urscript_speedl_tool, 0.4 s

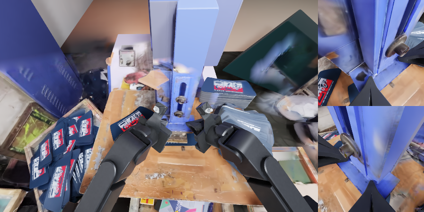R 92 431 231, -57 53 63, 74 -1 68, 0. L 14 431 234, 52 53 67, 78 2 -62, 0. Camera 595, -1 81 58, 100 2 0

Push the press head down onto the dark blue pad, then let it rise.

speedl(in_tool([0.030, 0.000, -0.019, 0.00, 0.01, 0.00]), a=5) # right
rq_move(255) # right
speedl(in_tool([0.031, -0.001, -0.018, 0.02, 0.01, 0.00]), a=5) # left
rq_move(255) # left
